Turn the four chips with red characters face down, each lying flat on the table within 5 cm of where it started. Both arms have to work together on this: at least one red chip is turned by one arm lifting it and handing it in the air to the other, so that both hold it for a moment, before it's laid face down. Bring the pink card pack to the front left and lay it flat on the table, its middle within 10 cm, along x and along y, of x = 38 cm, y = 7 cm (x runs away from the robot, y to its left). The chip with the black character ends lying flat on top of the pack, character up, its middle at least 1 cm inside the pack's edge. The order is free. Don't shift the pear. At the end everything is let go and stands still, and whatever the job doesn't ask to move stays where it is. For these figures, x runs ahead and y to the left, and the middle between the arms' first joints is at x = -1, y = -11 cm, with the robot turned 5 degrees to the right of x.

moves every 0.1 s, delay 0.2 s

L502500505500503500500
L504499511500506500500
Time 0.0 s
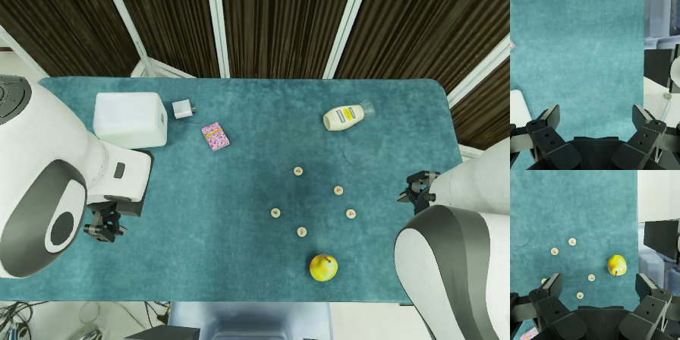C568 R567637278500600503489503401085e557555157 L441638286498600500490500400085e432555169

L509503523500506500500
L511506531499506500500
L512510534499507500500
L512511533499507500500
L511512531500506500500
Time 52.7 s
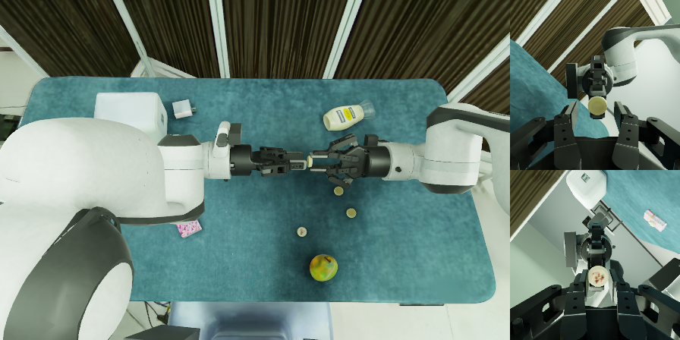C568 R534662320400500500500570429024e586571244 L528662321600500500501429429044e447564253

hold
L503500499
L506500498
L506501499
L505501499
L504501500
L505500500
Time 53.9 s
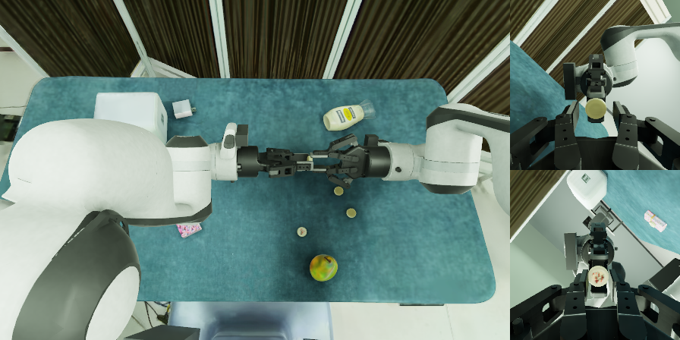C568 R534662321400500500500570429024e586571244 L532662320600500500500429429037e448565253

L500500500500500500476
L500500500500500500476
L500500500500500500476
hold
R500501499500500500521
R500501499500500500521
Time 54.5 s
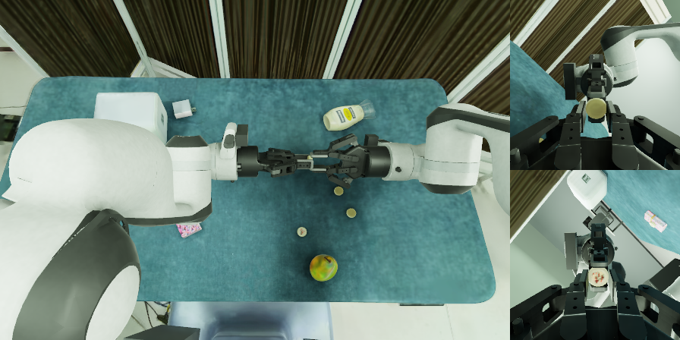C568 R534662321400500500500570429024e586571244 L532662320600500500500429429024e448565253

R502500499500500500521 L499499500
R505500500501500500512 L497500500
R510500500 L495501500500500508490
R513500499 L493502500499500516490
R522499500 L494503505499500521490
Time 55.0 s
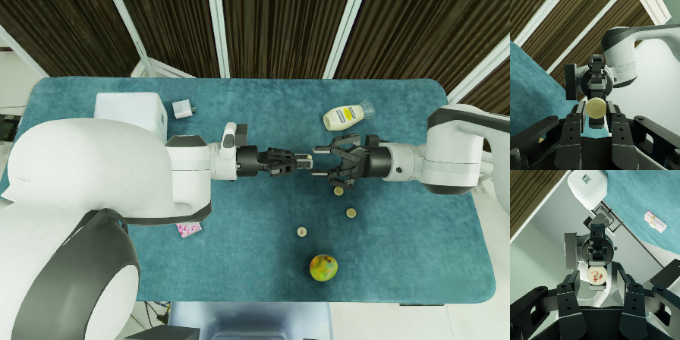C568 R535662321400500501500571429044e587571244 L531663321600502500501429429024e448564252

R530499500 L496508507500501520490
R534499500 L501521513500501519490
R532500499 L504525516500500519490
R527500499 L509528517500500519490
R524499500 L509529515499500519490
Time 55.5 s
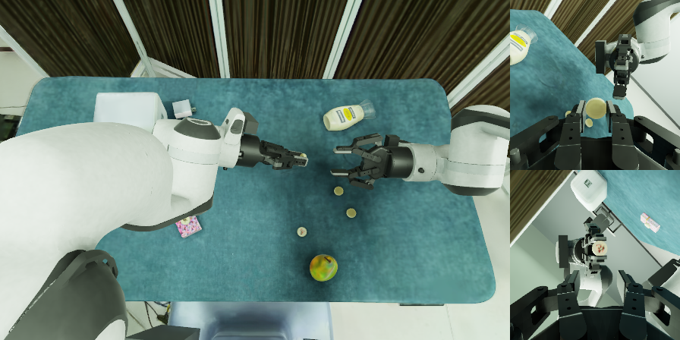C568 R549662321400500501499571429044e592573244 L529668325593536500526434429024e449560245

R522499499 L508532514499500519490
R520499499 L507532514500500519490
R517500499 L507531510500500519490
R515499500 L505532509500500520490
R513499500 L503529507500500520490
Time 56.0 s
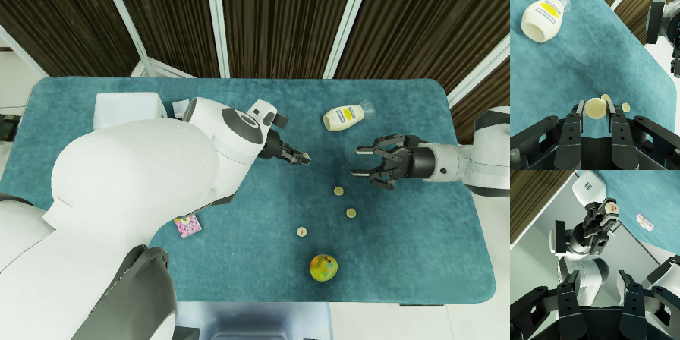C568 R560662321400500501499571429044e596576244 L533684332575566500547447429024e458565249

R512499499 L502526506499500520490
R511500499 L501522504499500519490
R510500499 L500520503500500519490
R509499500 L499518502500500520490
R508499500 L499517502500500520490
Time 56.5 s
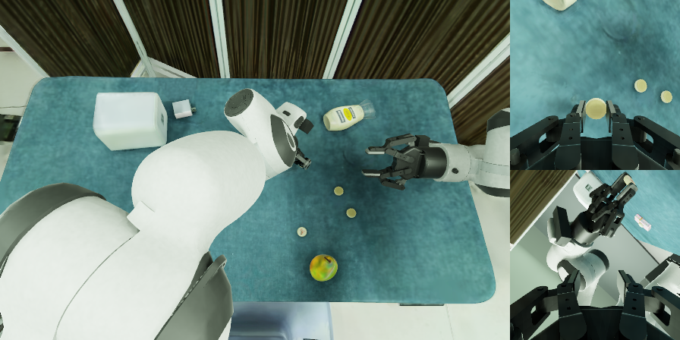C568 R566662321400500501499571429044e598578244 L534698335547588500562466429024e470572251

R508499499 L499514502500500520490
R508500499 L497512502500499520490
R505500499 L497510502500499520490
R502499499 L499508502500500519490
R500499499 L498505502500500512490
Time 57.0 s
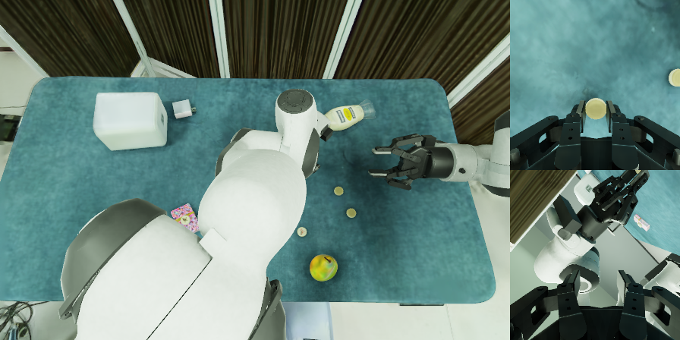C568 R570662321400500501499571429044e600579244 L534707335510599500570493429024e483579248

L499504502500500504490
L497504501
L498504500
L501505499
L501506500
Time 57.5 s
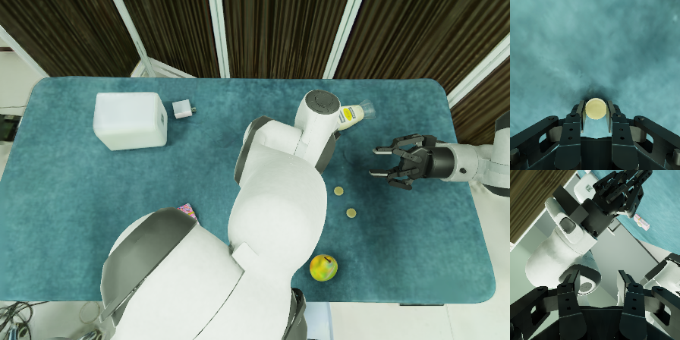C568 R570662321400500501500571429044e600579244 L533710335500600499570500429024e488584247

L500505501501500500520
L501502501500500500520
L501500500500500500520
L500499500500500500513
L500500500500500500505
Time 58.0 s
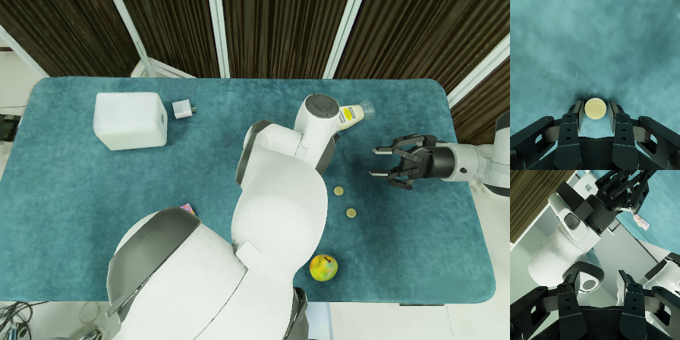C568 R570662321400500500500571429044e600579244 L533712335500600500570500429040e488585247

hold
hold
L500494500
L500488500
L500487494500498500500
L499490489
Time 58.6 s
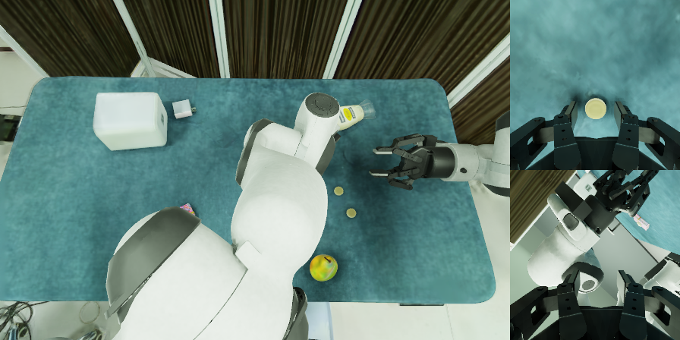C568 R570662321400500500500571429044e600579244 L534711336500600500570500429044e488584246

L499493478500497501500
L500491473500497501500
L499490468501497501500
L498493469501497500500
L497496468501497500500
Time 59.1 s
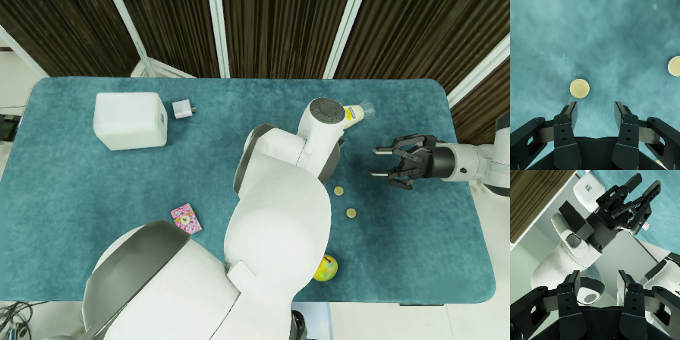C568 R570662321400500500500571429044e600579244 L534705326500600499574500432044e486578241

L498496469500497500500
L499496469500497500500
L499497470500497500500
L499499473501497501500
L499499475501497501500
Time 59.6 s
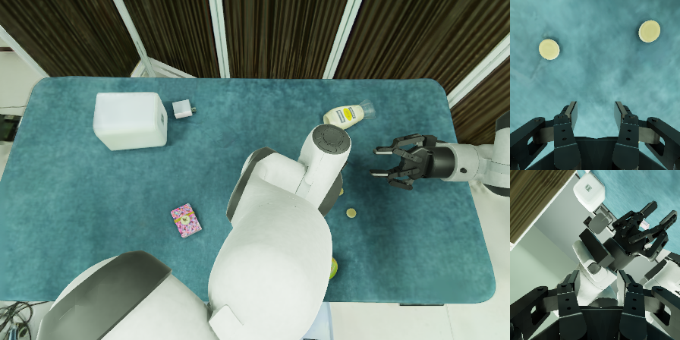C568 R570662321400500500500571429044e600579244 L534703310500600499577499437044e483570232

L500499479501497500500
L498499481500497500500
L498499484
L500500484500498500500
L500500487501497500500
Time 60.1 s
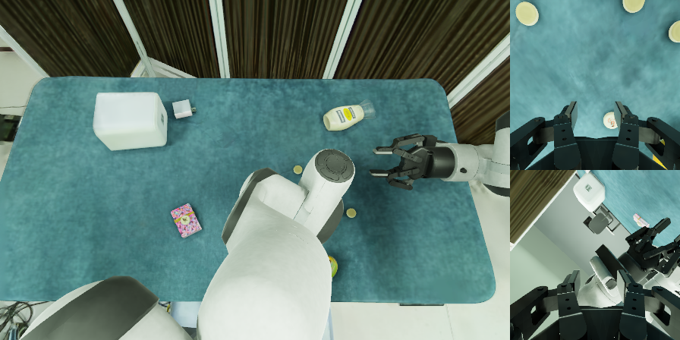C568 R570662321400500500500571429044e600579244 L534703298500600499581500441044e481566227

L499501488501497500500
L499499493
L499499494500498500500
L499500494500497500500
L500501494
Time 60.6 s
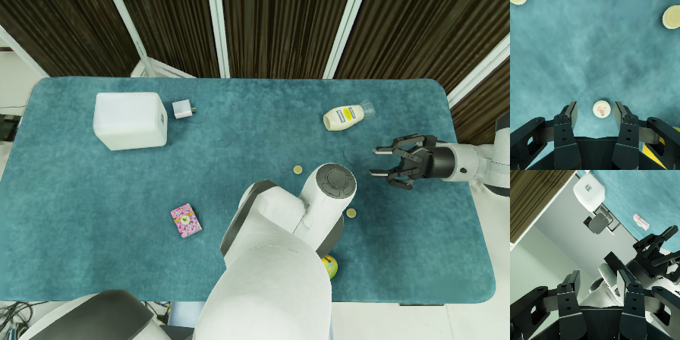C568 R570662321400500500500571429044e600579244 L534704293500600500583500444044e480564224

L501501494500498500500
L500500494
L499501493500497500500
L500502492500497500500
L500501495
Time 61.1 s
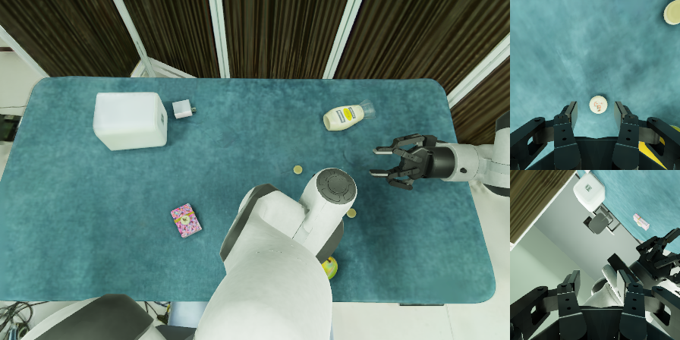C568 R570662321400500500500571429044e600579244 L534705290500600500585500448044e480564223

hold
hold
hold
hold
hold
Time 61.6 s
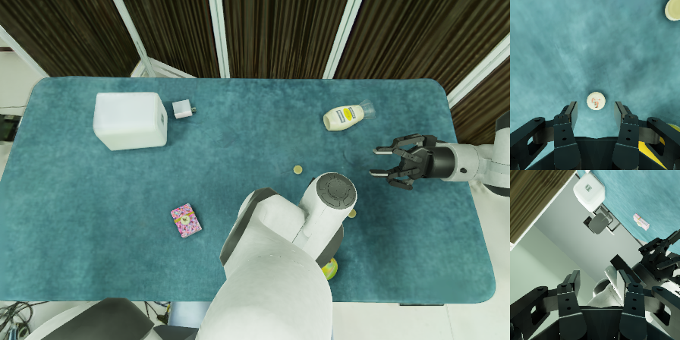C568 R570662321400500500500571429044e600579244 L534705288500600500586500449044e480564223

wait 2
L500506500
L500511500
L501514501
L501513502
L502509502
L501508501
L501505501500500500460
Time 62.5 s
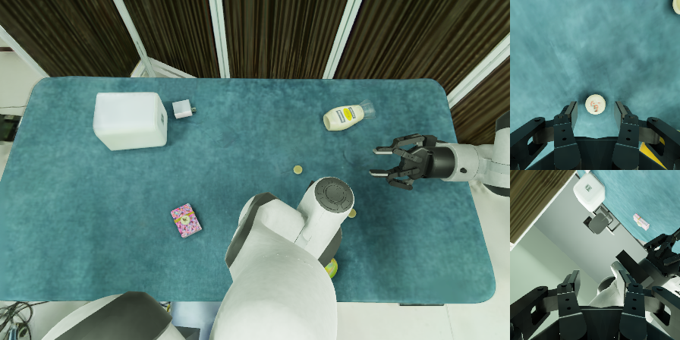C568 R570662321400500500500571429044e600579244 L534710288499600500586500450044e482566224

L501503501500500500460
L501501502500500500460
L500502501500500500467
L500500501500500500476
L500498501500500500476
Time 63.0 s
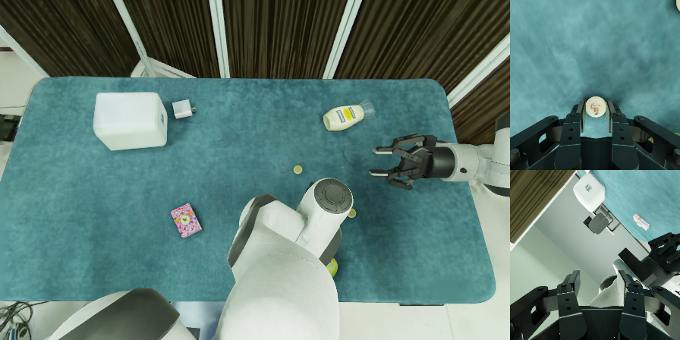C568 R570662321400500500500571429044e600579244 L534711288500600500586500450024e483566224

L501492501501501492476
L501487501502502485490
L498476501502502481490
L497470501502502482490
R495500497 L503465503502502482490
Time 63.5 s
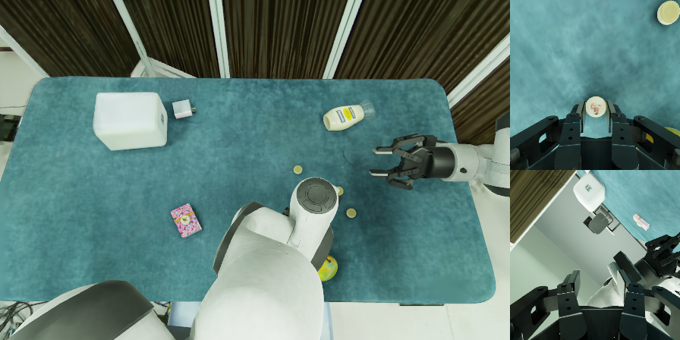C568 R570662321400500500500571429044e600579244 L534707289513599502585489448024e477563226

R490500493 L500467503502503482490
R479500486 L499469506503503482490
R472500482 L499468507503502482490
R471500481 L499469508502502482490
R474500483 L499471509502503482490
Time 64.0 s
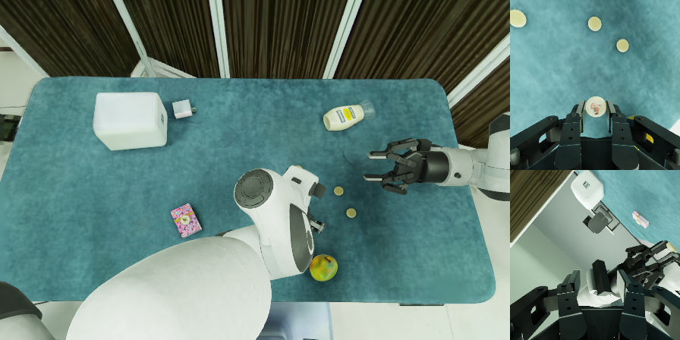C568 R565662316400500500500571429044e597576242 L534689292545589505575465444024e461554225

R478500486 L498474510502503482490
R479500487 L498477509502502482490
R481500490 L498481508503502483490
R483500492 L498483508503503483490
R485500494 L499485507502503482490
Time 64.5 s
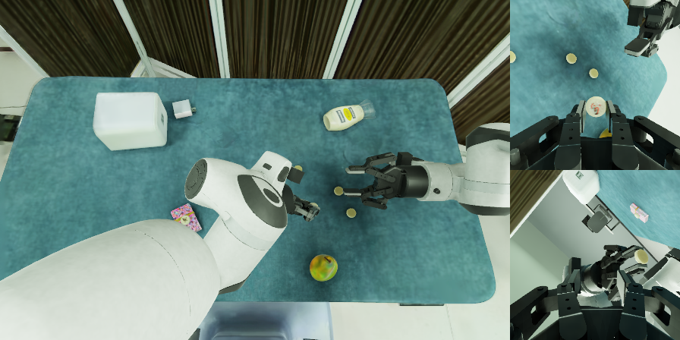C568 R552662308400500500500571429044e592569239 L534675296571570505558446439024e451551223

R486500494 L498486507502502482490
R488499495 L498489507503502482490
R489499496 L499491506503502483490
R490500497 L499492507503502482490
R491500498 L499494506502502484490
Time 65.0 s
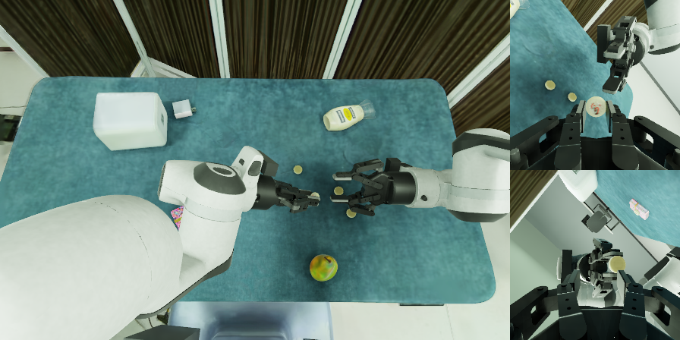C568 R545662304400500500500571429044e588566237 L533667300590543504535433435024e448551226

R495500499 L500497503501501490490
R495499500 L500497504502501490490
R494499500 L501492504503502485490
R492500500 L498495505502503481490
R492500500 L497498506502502482490
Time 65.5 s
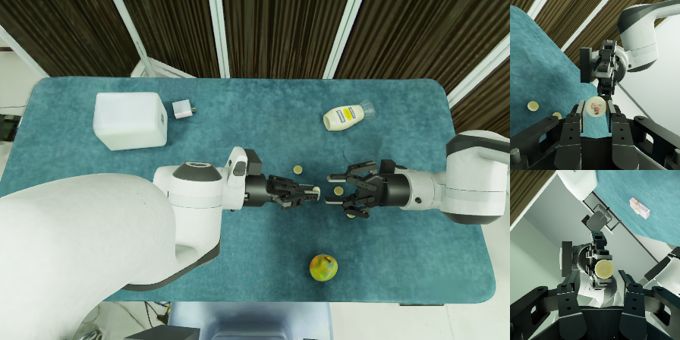C568 R541662303400500500500571429044e587565236 L534663302598519502516429431024e450554233

R496500500 L501497504502501490490
L501499502
L500498501
hold
hold
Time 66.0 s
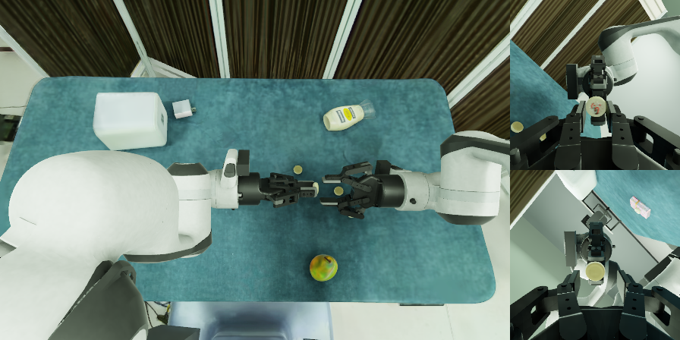C568 R539662303400500500500571429044e586565236 L533662304600500500500429429024e453559243

hold
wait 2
R497499502
R494498503
R494499503
R495500502
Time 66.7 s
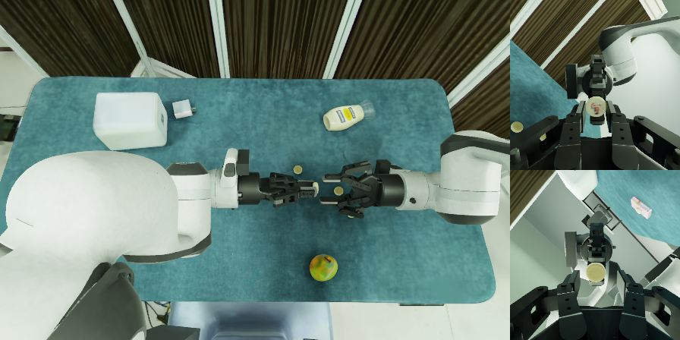C568 R538662304400500500500571429044e586565236 L533662303600500500500429429024e452559243

R495500501
R494500501
R494501500
R497501500499500500460
R499501500499500500460
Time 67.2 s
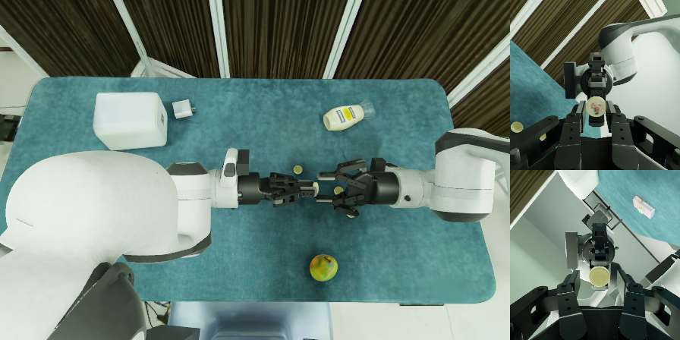C568 R536661304400500500500571429044e585564237 L533662303600500500500429429024e452559243

R499500500500500500460
R499500500500500500470
R499500500500500500476
R499500500500500500476
R499500500500500500476
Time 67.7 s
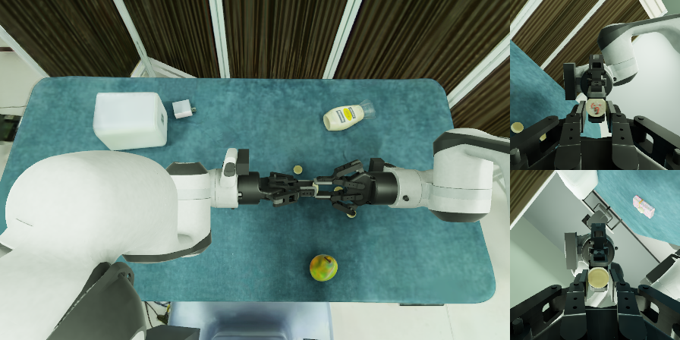C568 R535662304400500500500570429024e585564237 L533662304600500500500429429024e452559243

hold
L501500499500500500520
L501500499500500500520
R501500500 L499500499500500500520
R504500500 L496500501500500500513
R508502499501499491490 L492500502500500500505
R509503498502498483490 L490499501
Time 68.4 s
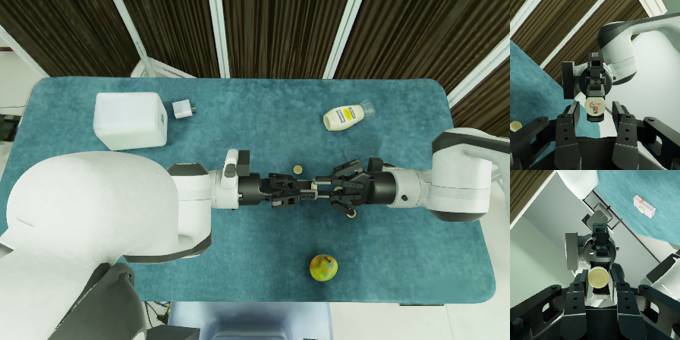C568 R535662304400500500500570429024e584564236 L533662303600500500500429429042e452559243

R506506493502497479490 L484499500
R504510487502497481490 L479498500
R502523482502497482490 L476498500
R499526481502498481490 L477498500
R494529482502497480490 L480499500
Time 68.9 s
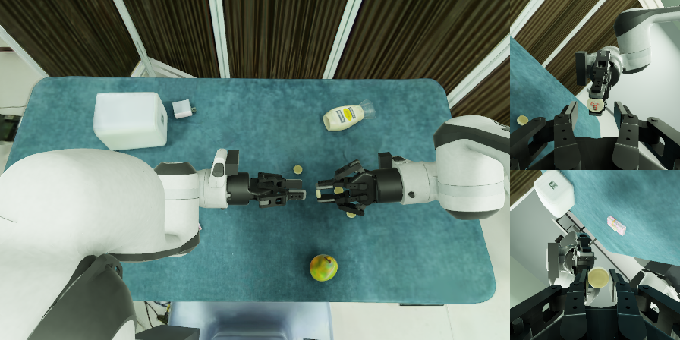C568 R537665302404529497523570432024e576557228 L525662303600500500500429430044e450559243

R492531483503497480490 L480498500
R494533485502497481490 L482498500
R496533486502498481490 L484498500
R496532489502498480490 L487499500
R496531491503498480490 L487499500
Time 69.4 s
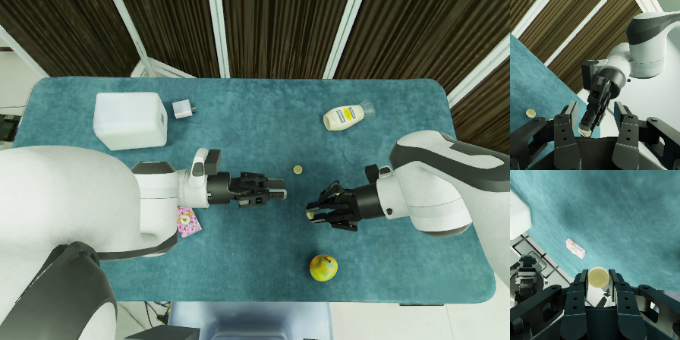C568 R534681293420560495550560437024e567552221 L515662303600500500500429430044e446558243

R498530493502497481490 L488499500
R500528495502497481490 L489498500
R502524498502497481490 L492498500
R501522498502498480490 L492499500
R502519499502498480490 L492499500
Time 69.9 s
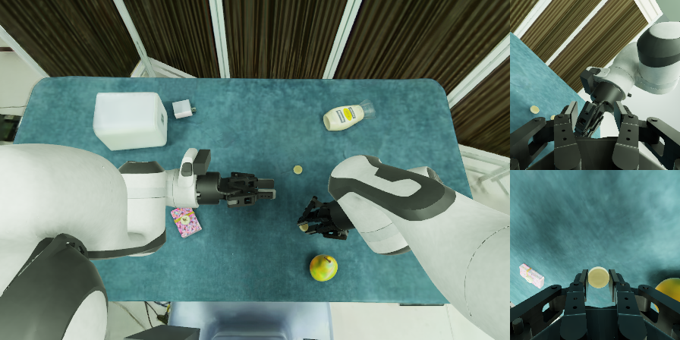C568 R533696289447584495571541443024e560551220 L510662303600500500500429430044e444558244

R502517500502497480490 L491499500
R502516500502497481490 L495499500
R503514500502498481490 L498499500
R505512501503498480490
R505510501502498481490
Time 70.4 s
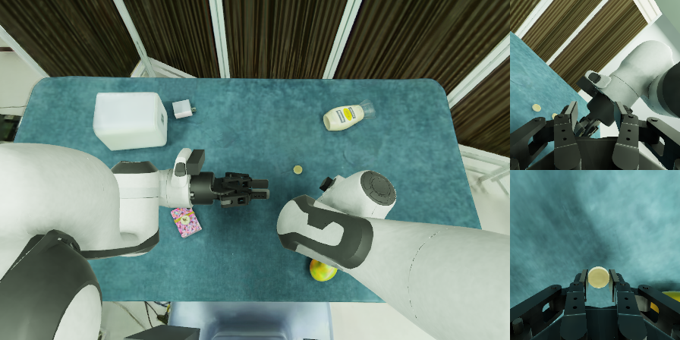C568 R532705289479598497583516447024e556553223 L507662303600500500500429430044e443558244

R504507502502499487490
R503507502501499494490
R503507503
R503506502
R501506502
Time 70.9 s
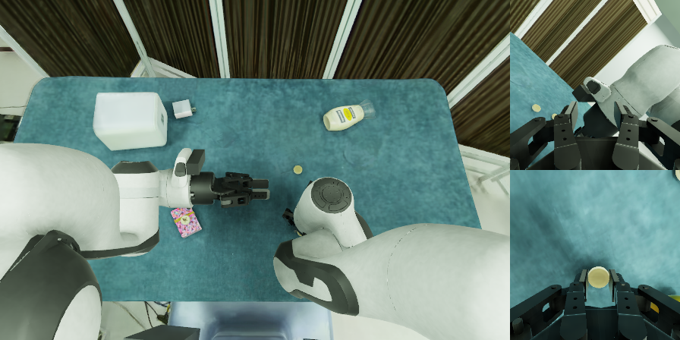C568 R533709288501600500586499450024e553554226 L507662303600500500500429429044e443558244

R501506501
R501506501500500500520
R501504502500500500520
R501502502500500500520
R501501501500500500512
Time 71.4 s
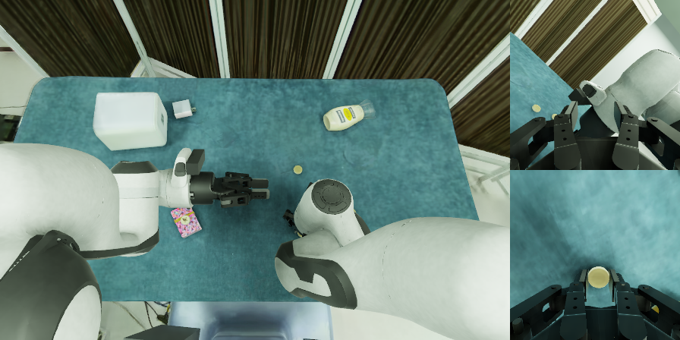C568 R534711288500600500586500450028e553555229 L507662303600500500500429429044e443558244

hold
hold
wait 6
R500494500
R500488500
R500480500
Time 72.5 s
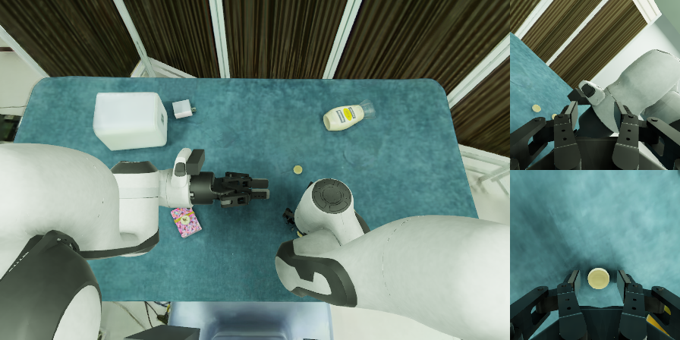C568 R534711289500600500586500450044e553555228 L507662303600500500500429429044e443558244

R500477498
R500468498
R500460497
R500449498
R499446497
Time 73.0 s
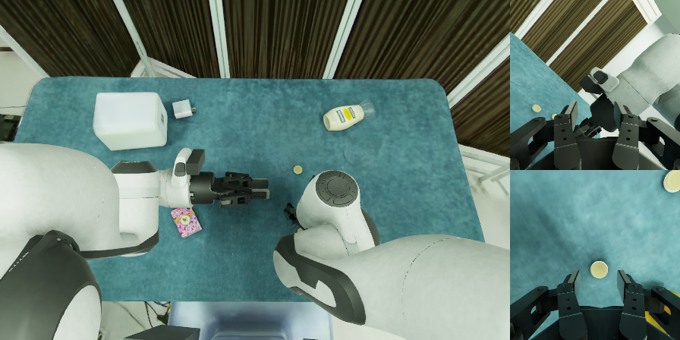C568 R534697290500600500586500450044e554551215 L507662303600500500500429429044e443558244

R499458497
R499471497
R499490498
R499497499
R499500498
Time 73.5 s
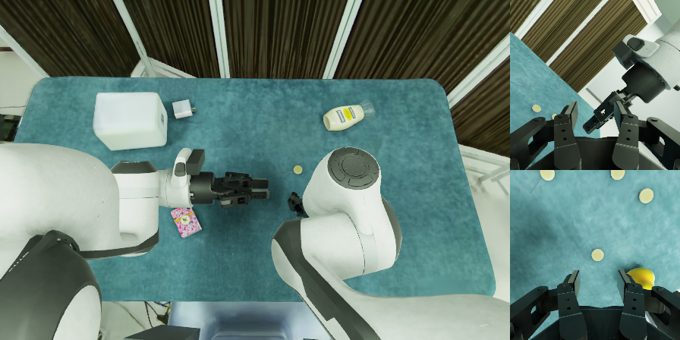C568 R534679289501600500586499450044e555547197 L507662303600500500500429429044e443558244

R499500498
hold
hold
hold
hold
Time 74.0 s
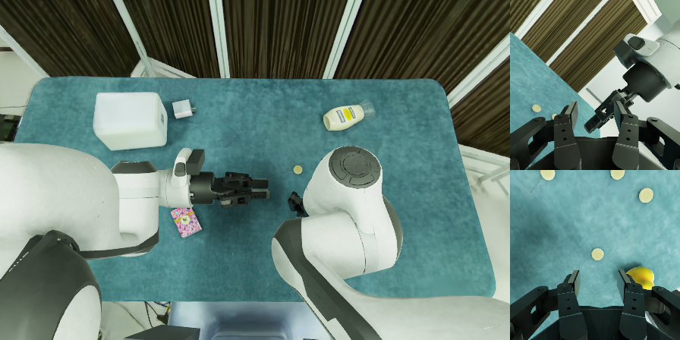C568 R534679289500600500586499450044e555547196 L507662303600500500500429429044e443558244

hold
hold
hold
hold
hold
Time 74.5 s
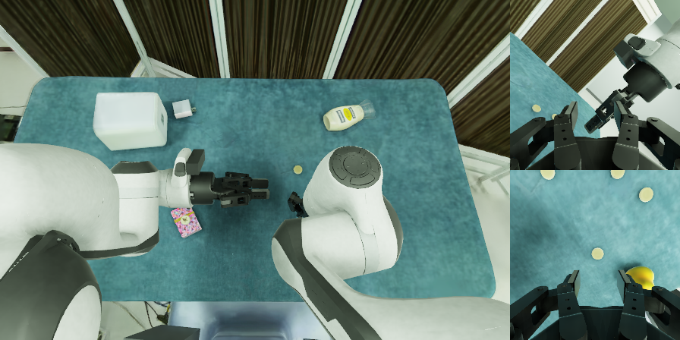C568 R534679289500600500586500450044e555547196 L507662303600500500500429429044e443558244

hold
hold
hold
hold
hold
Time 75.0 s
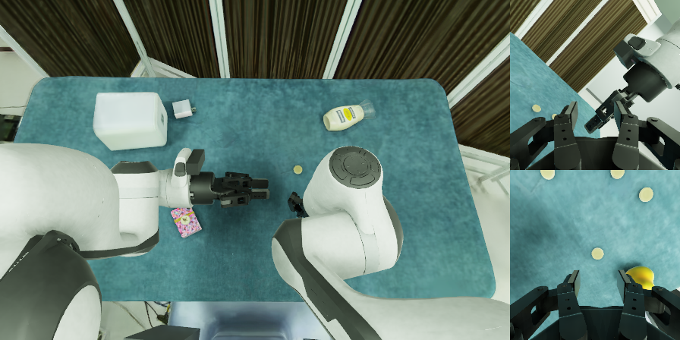C568 R534679289500600500586500450044e555547196 L507662303600500500500429429044e443558244

done
